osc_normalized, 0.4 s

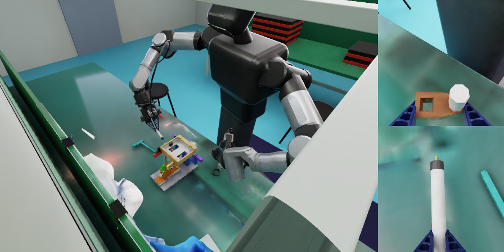R 355 -231 79, -11 55 -83, 99 0 -14, 13. L 128 91 65, -41 -68 -60, -79 60 -14, 47. Camera 644 618 871, -39 -65 -65, -86 51 0

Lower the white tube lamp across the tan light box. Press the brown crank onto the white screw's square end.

[-0.106, 0.205, 0.289, 0.003, 0.003, 0.132, 1.00, 0.001, -0.037, 0.089, -0.097, -0.242, 0.139, 0.99]
